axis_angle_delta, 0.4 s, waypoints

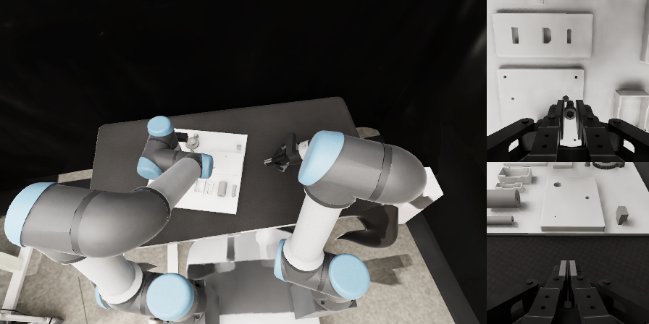R 479 -103 70, 18 77 -62, 98 -22 0, 1. L 473 260 78, -1 0 -100, -22 -98 0, 12. Camera -118 43 1085, 51 -3 -86, -10 -99 -2

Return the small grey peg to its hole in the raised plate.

right position: 0.0 0.0 0.0; gripper: 0.0
left position: 6.9 -12.0 -0.3; rotation: 0.50 0.87 -0.03 5.7; gripper: 0.0
